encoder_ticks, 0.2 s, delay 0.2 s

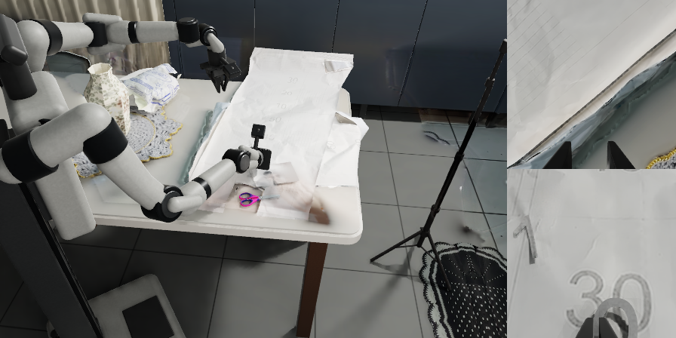R joints -19 10 -28 -78 6 28 -27, 593 11 20, 52 61 -59, 75 -66 -2, 2. L joints -56 40 -43 -92 -16 38 -89, 541 173 217, 0 -14 -99, -100 -7 1, 17. Camera 23 -939 985, 37 64 -68, 87 -50 0
1832,2167,1728,1166,2121,2364,1746,2,1407,2500,1560,1004,1866,2478,1031,17

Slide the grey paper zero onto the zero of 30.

1829,2168,1729,1163,2116,2345,1751,0,1407,2500,1560,1004,1866,2478,1031,18
